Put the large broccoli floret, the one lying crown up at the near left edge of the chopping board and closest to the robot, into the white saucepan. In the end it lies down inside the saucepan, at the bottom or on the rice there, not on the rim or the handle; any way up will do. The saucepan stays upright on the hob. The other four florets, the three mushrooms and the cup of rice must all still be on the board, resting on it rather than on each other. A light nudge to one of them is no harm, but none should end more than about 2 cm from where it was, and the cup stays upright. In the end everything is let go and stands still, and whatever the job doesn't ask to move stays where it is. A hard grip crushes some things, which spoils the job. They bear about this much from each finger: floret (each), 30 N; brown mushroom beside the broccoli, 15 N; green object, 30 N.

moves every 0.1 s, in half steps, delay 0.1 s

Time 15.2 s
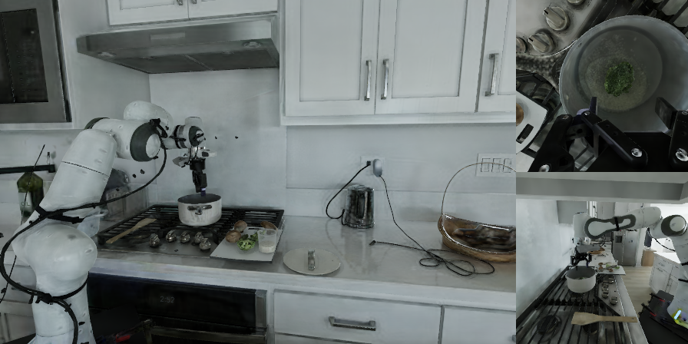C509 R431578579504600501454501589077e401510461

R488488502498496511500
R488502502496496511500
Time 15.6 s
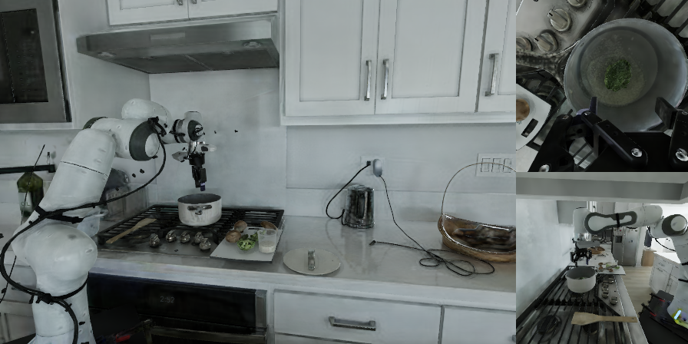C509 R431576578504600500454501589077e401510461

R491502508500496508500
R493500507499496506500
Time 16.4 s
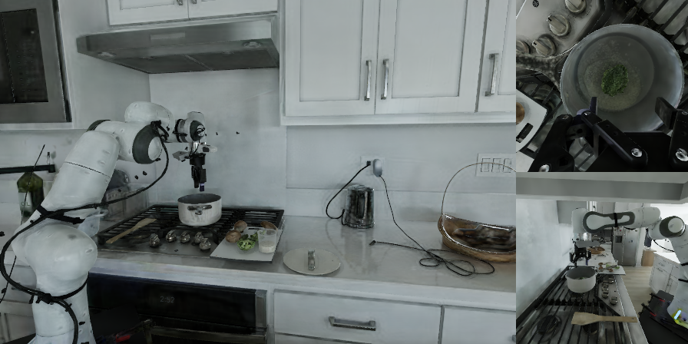C509 R429577579499600499452500588077e402512463

hold
hold
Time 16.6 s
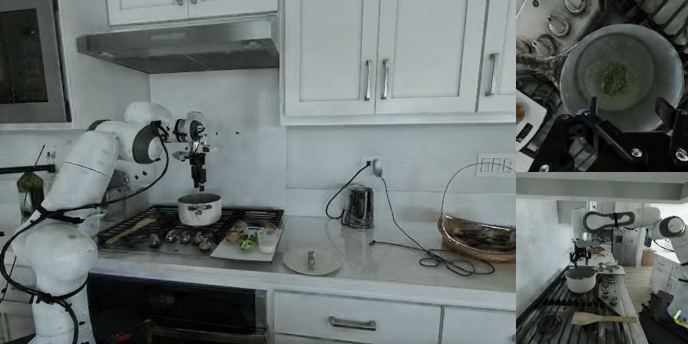C509 R429577579499600499452500588077e402512463

hold
hold
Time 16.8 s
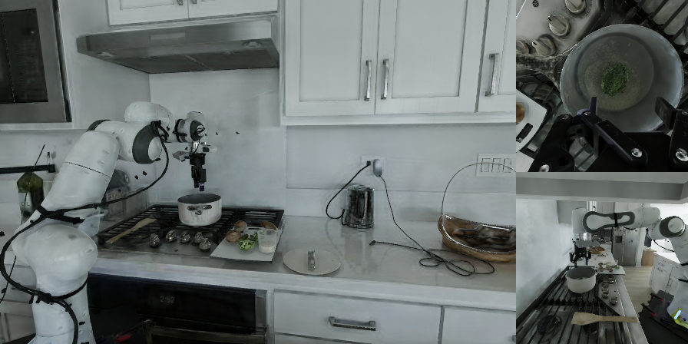C509 R429577579499600499452500588077e402512463

hold
hold
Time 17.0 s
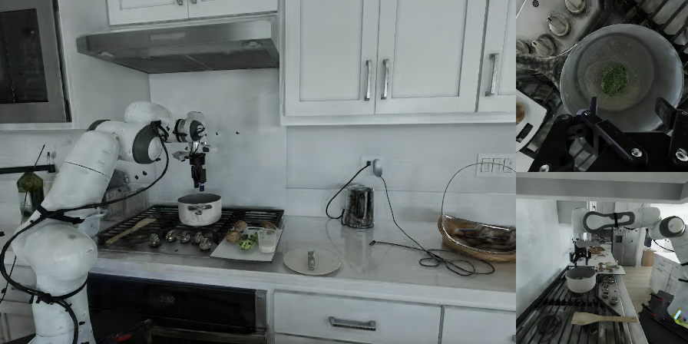C509 R429577579499600499452500588077e402512463

hold
hold
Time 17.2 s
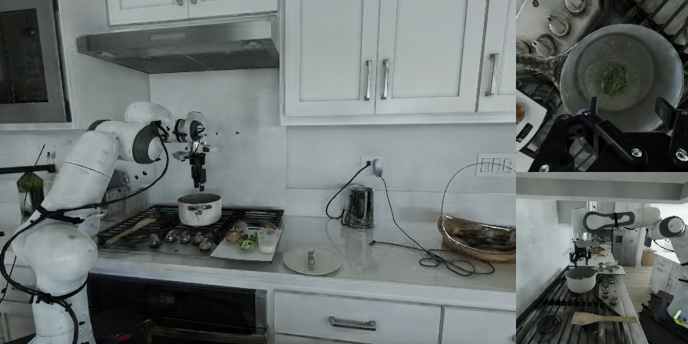C509 R429577579499600499452500588077e402512463

hold
hold
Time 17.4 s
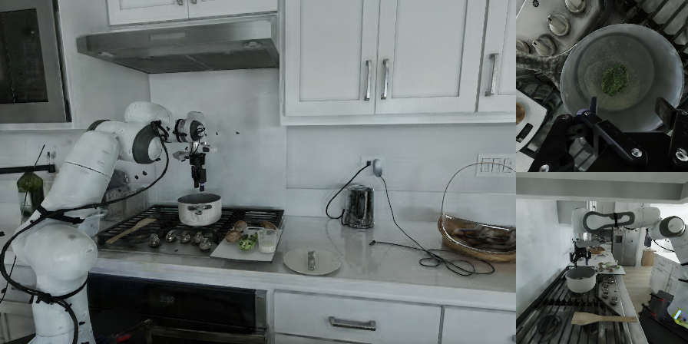C509 R429577579499600499452500588077e402512463

done
